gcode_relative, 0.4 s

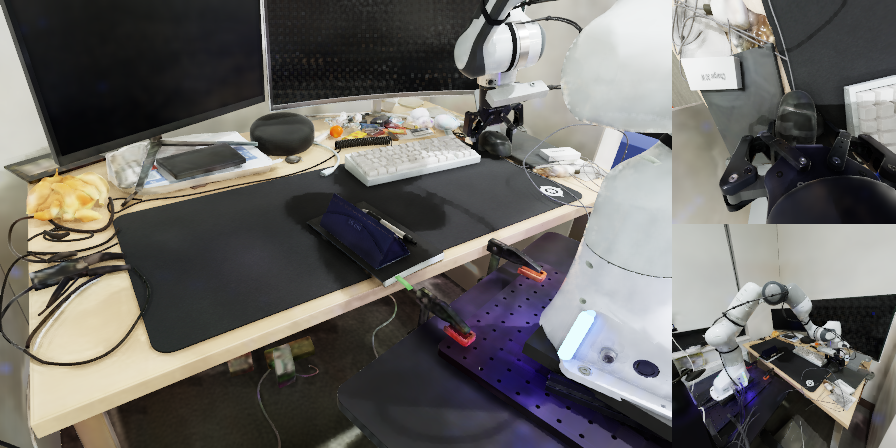R 443 -509 19, -7 -12 -99, 53 84 -14, 88. Camera -66 536 443, 62 -59 -52, -69 -73 1

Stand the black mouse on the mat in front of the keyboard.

G91 G1 X-0.1 Y0.5 Z0.2 A0.0 B0.0 C0.0 S88.0
